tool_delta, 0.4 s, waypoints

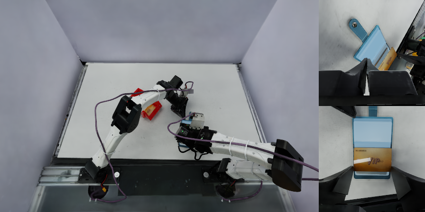R 161 799 289, 11 76 65, 99 0 -16, 84. L 140 813 416, 68 68 -27, 49 -70 -53, 0. Camera 857, 0 86 51, 100 0 0

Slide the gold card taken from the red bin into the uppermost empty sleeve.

R499500506500501499488 L498491507500500500500
